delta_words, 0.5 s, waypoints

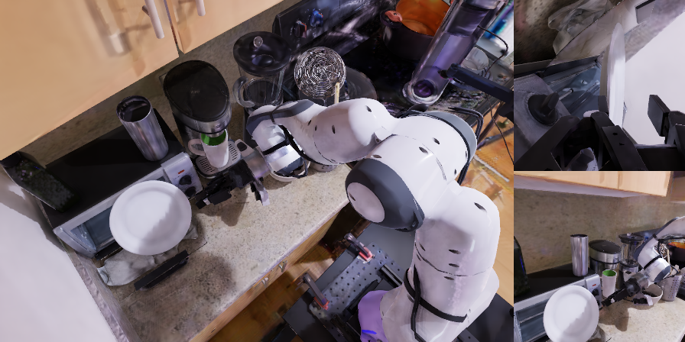R -165 877 358, -85 25 -47, 20 -67 -72, 44. Camera 1006, 0 89 46, 100 0 0

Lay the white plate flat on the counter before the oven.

R left 22 down 10 near 4 cw 2 open 1
